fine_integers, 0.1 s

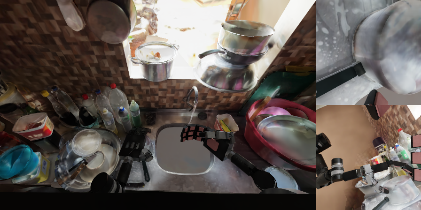R 453 -181 243, 62 50 60, 15 68 -72, 86, tips -30 89 164, 1 177 200, -2 203 177, -1 223 148. L 450 80 62, 32 -86 -39, -74 -48 47, 116, tips -33 -93 161, 53 -217 211, 48 -244 186, 44 -261 153. Base. Camera 113 -1 862, 66 1 -75, 1 -100 -1
45261,-18114,24337,-7323,5755,-4126,8563,-2960,8907,16368,90,17734,20029,-238,20343,17730,-67,22331,14845,45018,7995,6183,19647,-6956,8837,11617,-3286,-9339,16054,5253,-21750,21150,4802,-24388,18609,4413,-26085,15326,0,0,0

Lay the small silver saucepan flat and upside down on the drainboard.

45262,-18122,24337,-7334,5737,-4133,8523,-2951,8912,16364,54,17709,20007,-243,20338,17727,-75,22324,14841,44663,8115,7983,19709,-7039,8816,11545,-3270,-9380,15991,5078,-21686,21117,4654,-24331,18584,4413,-26085,15326,1,7,-2
